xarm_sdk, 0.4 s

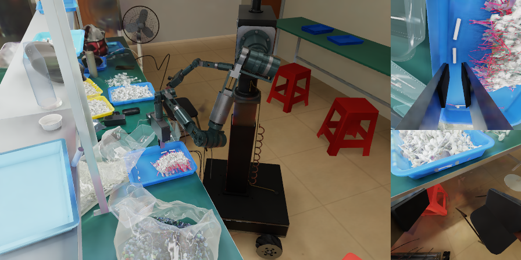R 596 -419 52, 74 -1 -68, -1 -100 0, 80. L 469 273 63, 1 0 -100, -59 81 0, 16. Base. Camera 132 1404 954, 11 -82 -56, -99 -14 0
right.set_servo_cartesian([595.9, -418.6, 51.9, 179.9, -47.4, -0.7])
right.set_gripper_position(850)
left.set_servo_cartesian([469.0, 273.0, 62.6, -179.9, 0.3, -143.8])
left.set_gripper_position(173)
base.move(0.0, 0.0, 0.0)

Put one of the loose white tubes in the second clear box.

left.set_servo_cartesian([463.3, 276.1, 60.0, -180.0, 0.0, -145.8])
left.set_gripper_position(178)
